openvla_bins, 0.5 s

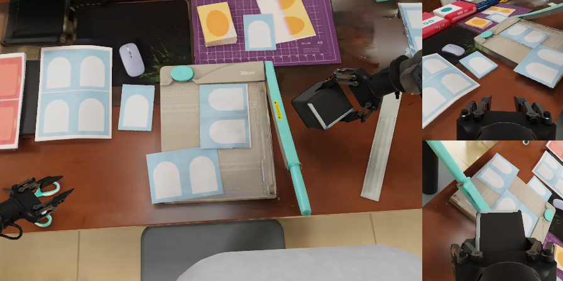R 263 -81 891, -55 24 80, -57 -81 -15, 82. L -348 105 931, 54 -32 78, 69 70 -19, 43. Camera 1088, 0 -31 -95

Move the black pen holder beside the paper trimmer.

90 119 107 171 116 94 115 115 125 147 123 138 182 119
